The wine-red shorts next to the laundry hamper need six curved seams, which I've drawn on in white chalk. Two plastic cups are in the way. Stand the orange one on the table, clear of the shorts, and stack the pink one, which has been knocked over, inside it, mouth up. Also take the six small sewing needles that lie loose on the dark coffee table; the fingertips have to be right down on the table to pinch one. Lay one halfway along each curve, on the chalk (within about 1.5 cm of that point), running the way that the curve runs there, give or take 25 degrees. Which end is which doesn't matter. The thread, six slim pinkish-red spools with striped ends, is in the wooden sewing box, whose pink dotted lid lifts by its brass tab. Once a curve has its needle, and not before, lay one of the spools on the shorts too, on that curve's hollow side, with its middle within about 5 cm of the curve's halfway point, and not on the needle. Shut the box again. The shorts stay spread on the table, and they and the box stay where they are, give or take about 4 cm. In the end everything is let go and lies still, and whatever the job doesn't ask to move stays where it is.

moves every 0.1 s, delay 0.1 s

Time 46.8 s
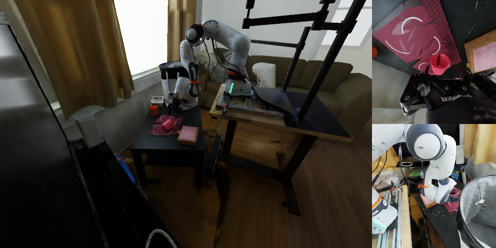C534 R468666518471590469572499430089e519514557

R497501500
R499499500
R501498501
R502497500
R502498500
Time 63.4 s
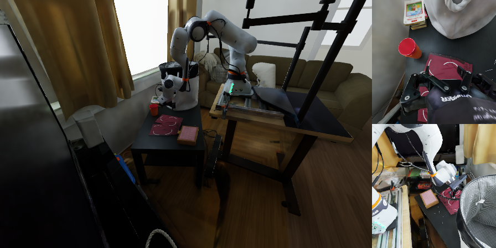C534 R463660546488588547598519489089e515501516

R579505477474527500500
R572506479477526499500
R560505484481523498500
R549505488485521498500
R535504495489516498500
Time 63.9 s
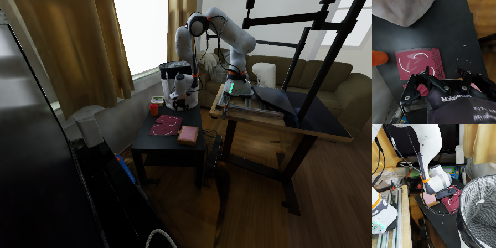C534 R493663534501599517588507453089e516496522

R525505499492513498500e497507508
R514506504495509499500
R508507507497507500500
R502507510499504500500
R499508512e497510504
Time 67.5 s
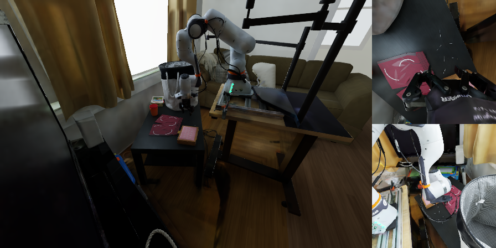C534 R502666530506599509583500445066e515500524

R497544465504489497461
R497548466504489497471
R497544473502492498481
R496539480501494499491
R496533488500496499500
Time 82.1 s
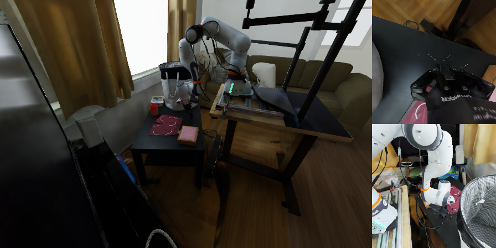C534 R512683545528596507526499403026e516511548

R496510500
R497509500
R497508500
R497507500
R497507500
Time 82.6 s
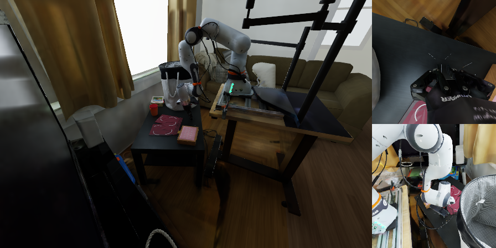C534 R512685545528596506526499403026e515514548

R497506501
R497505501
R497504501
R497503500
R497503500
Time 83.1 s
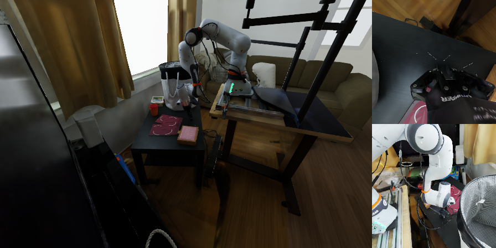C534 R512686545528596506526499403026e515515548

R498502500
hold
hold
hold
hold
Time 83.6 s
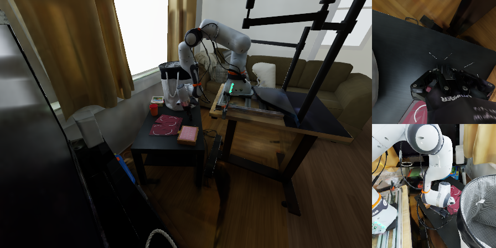C534 R511687545527596507526500403026e515515547

hold
R500497500500501500473
R500495500500501500473
R500495500500500500476
R500495500500500500487
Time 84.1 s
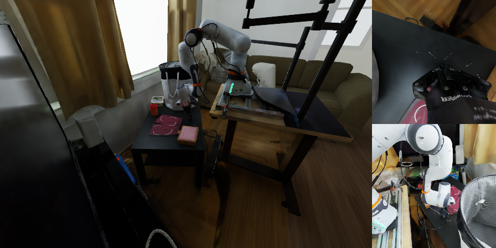C534 R511687545527596507526500403003e515515547

R500484500
R499473501
R484461505500507500500
R470450508500514500500
R449452514499524499500
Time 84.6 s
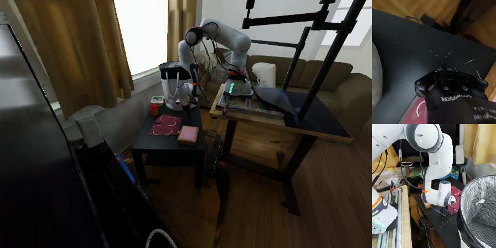C534 R506683546524597507522501402000e516512549

R434458519499531498500
R428471522498532498500
R427485521497531497500
R439501515496527496500
R448515509496523496500
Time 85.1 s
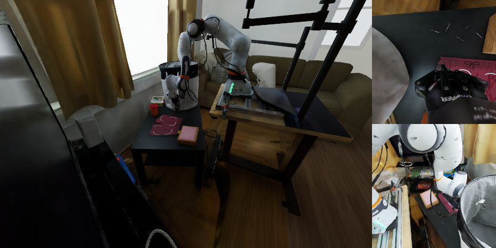C534 R482672554524597500486503401001e521507559

R467526501496516496500
R481532497496511497500
R493529495496507497500
R498523495496504497500
R499514495496503497500
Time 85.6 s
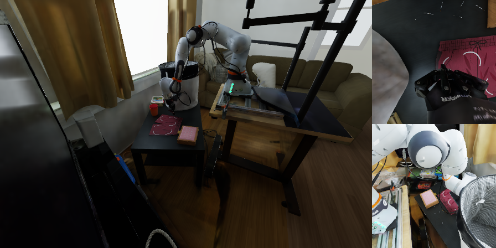C534 R471681557524597495471502404001e520518561

R499508496497502497500
R499502496497502497500
R500498496497502497500
R501498495497501497500
R502498495497501497500
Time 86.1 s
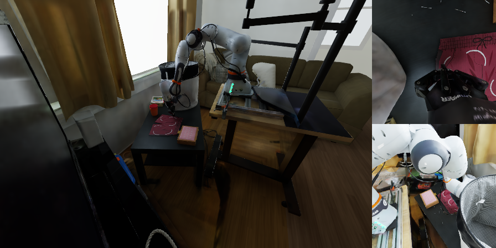C534 R470684557524597494470502405001e520523561

R502499495497501497500
R502500495497501497500
R502499495497501497500
R502498495497501497500
R502497495497501497500
R502497495497501497500
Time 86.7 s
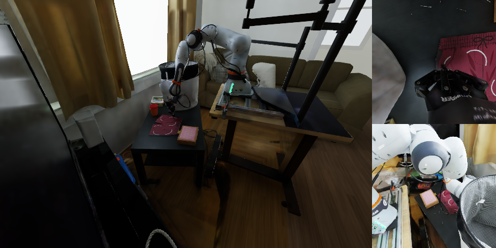C534 R470685557524597494470502405001e520523561

R502497495497501497500
R502497495497501497500
R501498497497500498500
hold
hold
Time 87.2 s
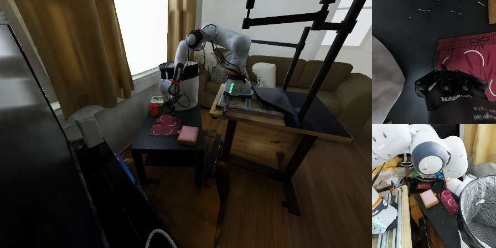C534 R470684555527596492469501405001e520523561

R502501501
hold
hold
hold
hold
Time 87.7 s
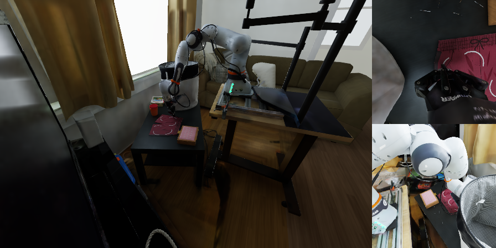C534 R471684556527596491469499405001e520524562

hold
hold
hold
hold
R500499501501500500526
R500499501501500500526
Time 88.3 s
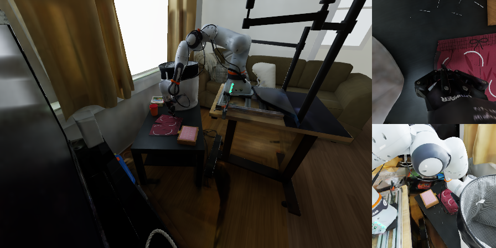C534 R471684555527596491469499405002e520524562

R500499501501500500523
R500499501501500500514
hold
hold
hold
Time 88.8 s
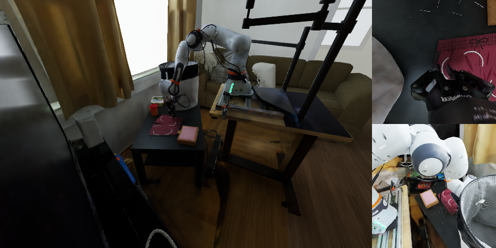C534 R470684555527596491469500405026e520522561

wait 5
R500490501
R500480501
R511470493501504501500
R524463485501506501500
R546468471501512502500
R563474462502515503500
R577484455503518503500
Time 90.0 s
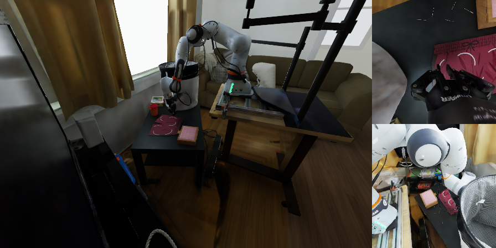C534 R476676550523597490460500408026e520514559

R583490451503520503500
R583493449502521503500
R580494450502521504500
R572496455502519503500
R564499459501518503500
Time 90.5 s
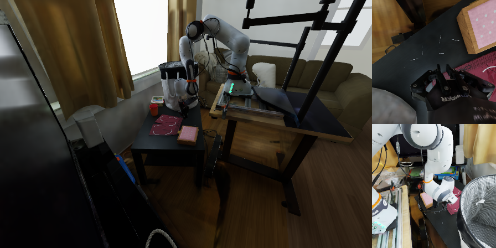C534 R504677532516598488438501421026e517508549

R550503467501515502500
R540509473500513502500
R528515482500509502500
R519519488500507501500
R511519493500504501500
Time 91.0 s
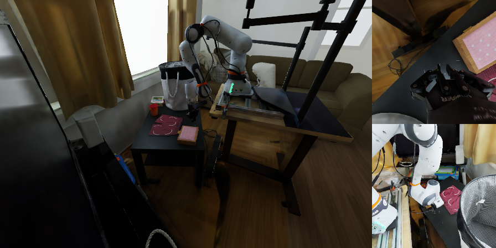C534 R519679523513598488428501431026e514511537

R506518495499503501500
R501516496e498518503
R499515496
R499512495
R499510494
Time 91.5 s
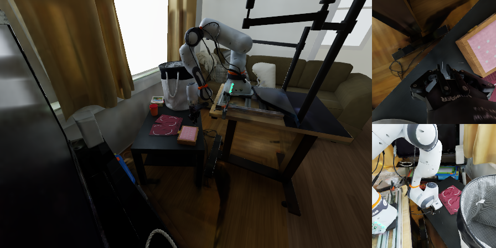C534 R520682523513599489426502433026e513514536

R500509493
R500508493
R500509493
R501509494
R501509495
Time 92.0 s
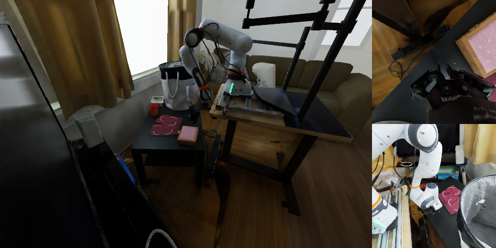C534 R520684523512599488426501433026e513516536

R500508497
R499507497
R499506497
R499506497
R500506497
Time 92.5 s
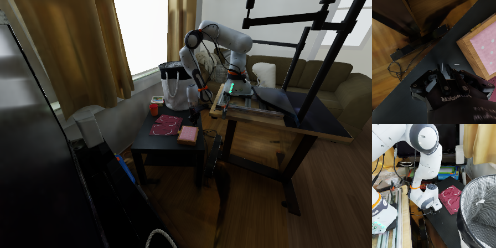C534 R520686522512599488426501433026e512518536

R500505497
R500504497
R500503497
R500502497
R500501498
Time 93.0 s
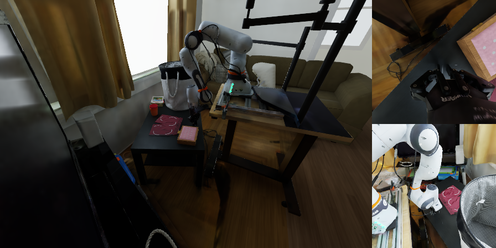C534 R520687522512599488426500433026e512519536

hold
hold
hold
hold
hold
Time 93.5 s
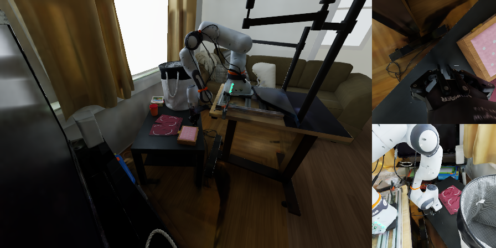C534 R520687522512598487426500433026e512520536

hold
hold
hold
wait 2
R500498500500500500473
R500495500500500500473
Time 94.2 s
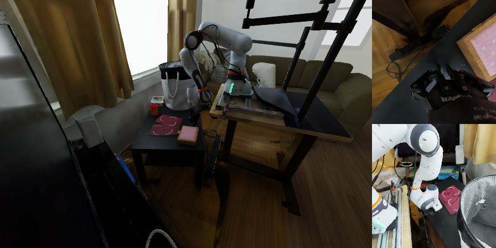C534 R520687522511598487426500433024e512520537

R500495500500500500476
R500495500500500500487
R500485499
R500475499
R488463492501509500500
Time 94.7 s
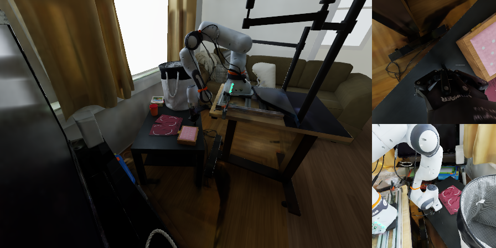C534 R519686521511598487426499433001e513518537

R477454486502518500500
R457456474503533499500
R444461465503543499500
R436471459503550497500
R431481457502553497500
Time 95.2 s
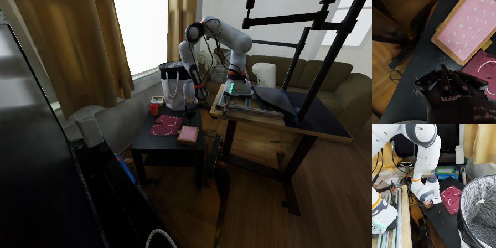C534 R502675513502599485406497466001e513509533

R428489455501555497500
R427495454500556497500
R432501456499552497500
R435506458498548498500
R447515465497540498500
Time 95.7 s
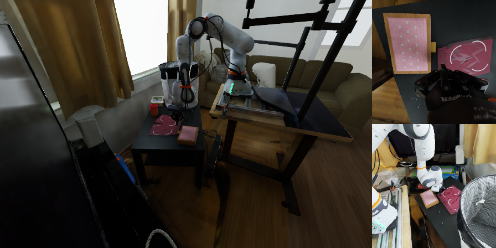C534 R475671498493599486405497531001e514507521

R457525472497533498500
R474531484498522498500
R484534492499514498500
R492531497500508498500
R495525498501505498500
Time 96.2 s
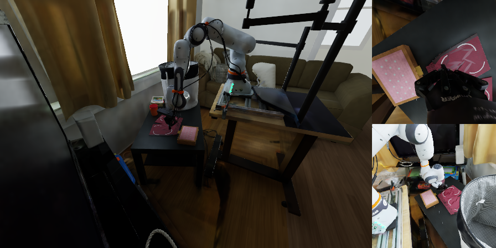C534 R465678491489598485417499555001e513515514

R496518497501503498500
R496513496
R497508495
R498505495
R499505496
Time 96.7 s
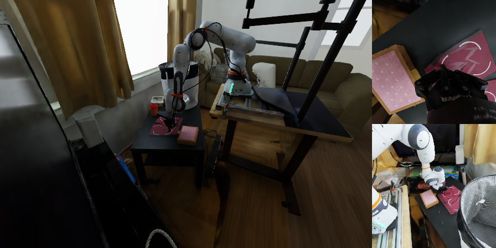C534 R464682492489598485417499556001e513520514

R500505496
R500506496
R500507496
R500506496
R500505496
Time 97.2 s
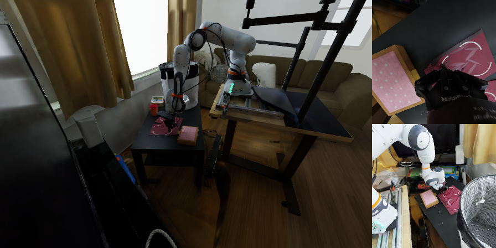C534 R464683492488598485418499557001e512520514

R500504496
R500503496
R500503496
R499502497
R500502498
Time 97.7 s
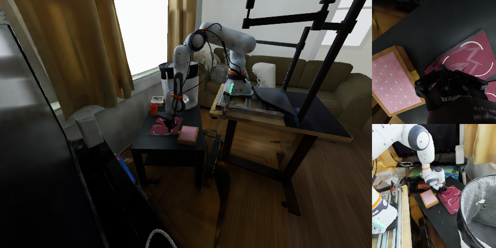C534 R464684491490598486418500557001e513521512

hold
hold
hold
hold
hold
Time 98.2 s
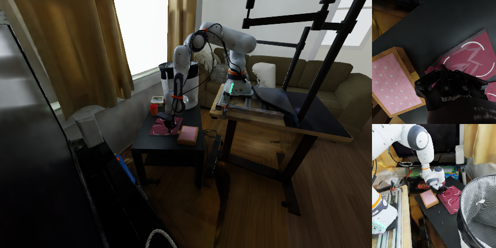C534 R464684491490599487418500558001e513521511

hold
hold
R500499499499500500526
R500499499499500500526
R500499499499500500523
R500499499499500500514
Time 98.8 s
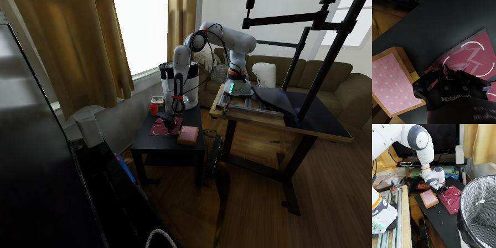C534 R464684491490599487418500558022e513521511

hold
hold
hold
hold
hold
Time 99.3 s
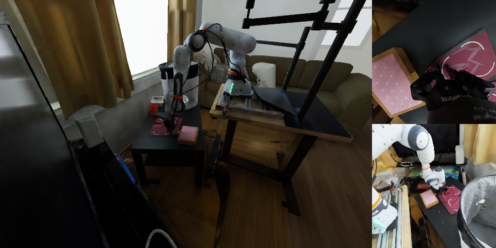C534 R464684491490599486419500558026e513521512

hold
hold
hold
R501490501
R501480501
R514470507502500499500
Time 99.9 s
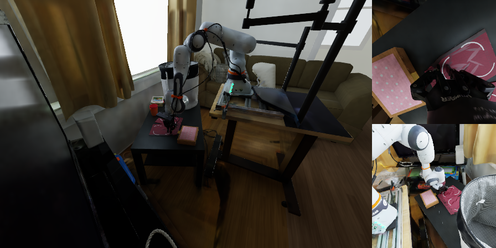C534 R464684490490598486418500558026e513520512

R527461513503500498500
R551465525505500497500
R569471534506501496500
R582481541508501496500
R588489544508501496500
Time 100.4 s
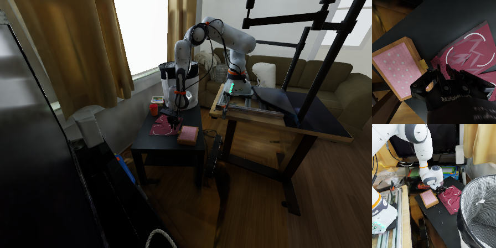C534 R479677497494599490419501558026e513512514

R582494541508500496500
R575497537507500496500
R570505533506500495500
R563511530506500495500
R500500500500500500500
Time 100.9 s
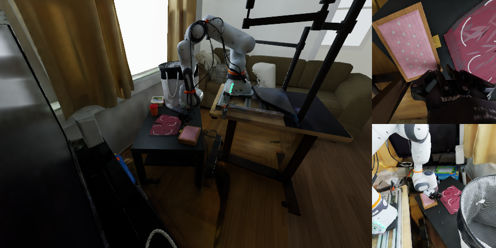C534 R495677505495600495419499559026e513510517

R500500500
R494500496
R495500497
R495500498
R496500499
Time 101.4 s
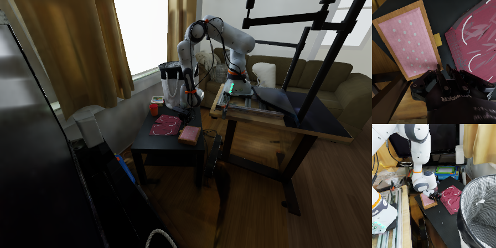C534 R496676506495600495419499558026e513509517

R496500499
R496500499
R498491500
R499483500
R513481507501497499500
R528479515503494497500
R542486523504491496500
R549494527505490496500
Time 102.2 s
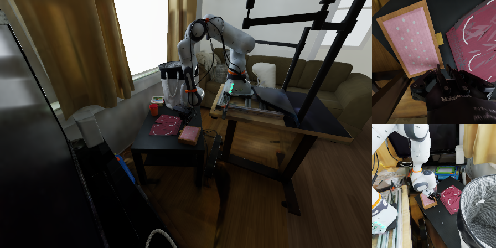C534 R501674507498600496416501555026e513509518

R537508524505492498500
R523520518504494499500
R510526512503496501500
R502528508502498502500
R497525507502498503500
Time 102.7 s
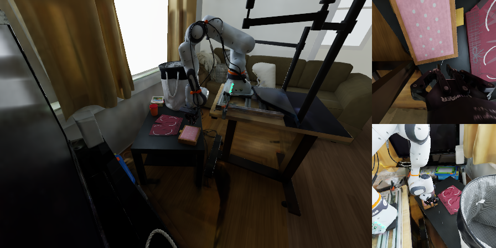C534 R512679511503600498413504550026e513512518

R494522506502499504500
R494517506502499504500
R494513506502499503500
R494508507502499503500
R494505507502498503500
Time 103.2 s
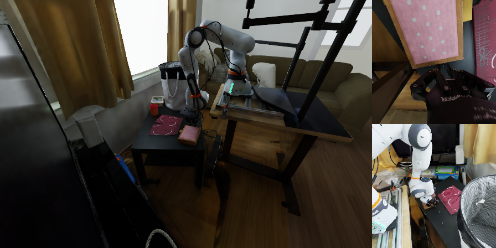C534 R512685511503600498413503550026e512518519

R495503507502498503500
R496502506502498503500
R496503506502499503500
R496505506502499503500
R498506506
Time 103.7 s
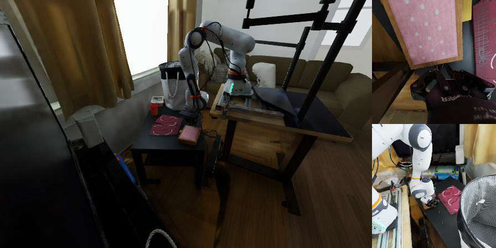C534 R511685512502600499413502549026e512519519

R499506504
R499506502
R498505501
R498505501
R498505501
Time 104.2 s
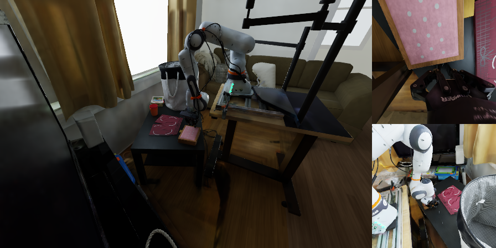C534 R511687513501600499413501549026e512521519

R498504501
R498503501
R498503501
R498503501
R498503501
R499503501
R499503501
R499503501
R499503501
R499503501
R499500501500500500473
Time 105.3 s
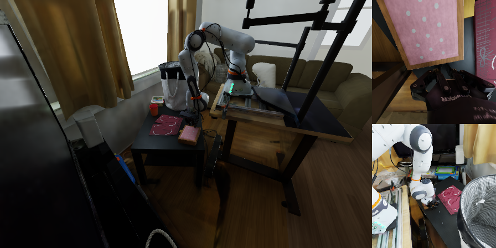C534 R511687513500600499412501548026e512521519

R499497501500500500473
R500497501500501500476
R503497499500501499487
R503486500
R503475502
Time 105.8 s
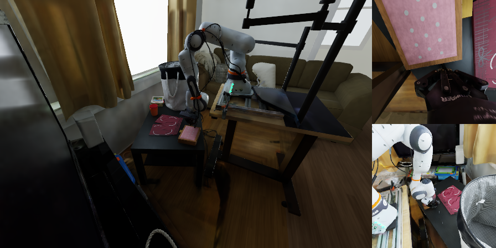C534 R510687513500600500412500548001e512520519

R490462507500503499500
R478450511500505499500
R454451516500509499500
R438456519499512497500
R429469519499514497500
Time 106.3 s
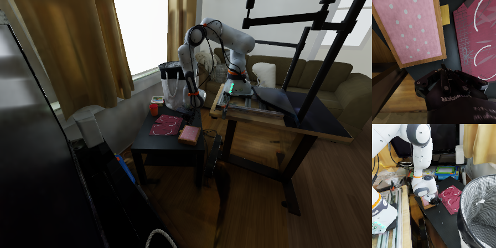C534 R498678518498600500414498551001e513513519

R424482516499514497500
R436498510500513497500
R448511505500511497500
R468520499500508498500
R483528497500506498500
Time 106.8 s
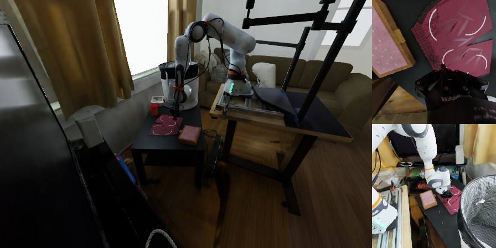C534 R473675524499600500421499561001e513509517

R495528497500505498500
R500524498499504498500
R501517498499504498500
R499510497499504499500
R499504497499504499500
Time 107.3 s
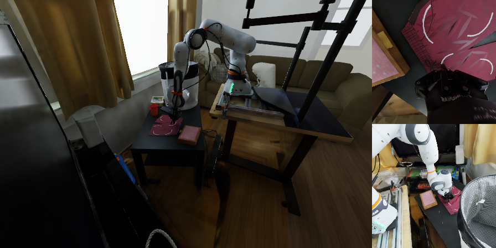C534 R472684524499600501421499562001e512517516

R499501497499504499500
R500500497499503499500
R500500497499503499500
R501501497499503499500
R501502497499503499500
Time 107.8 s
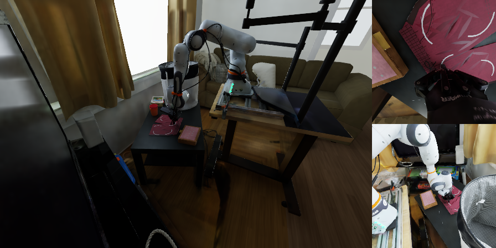C534 R472685524499600501422499562001e512518516

R501501497499503499500
R501500497499503499500
R501499497499503499500
R501499497499503499500
R501499497499503499500
R501499497499503499500
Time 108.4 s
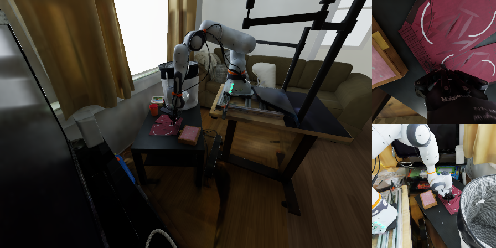C534 R472686524499600501422499563001e512519516

R501499497499503498500
R501499496
R501499497
R500498498
hold
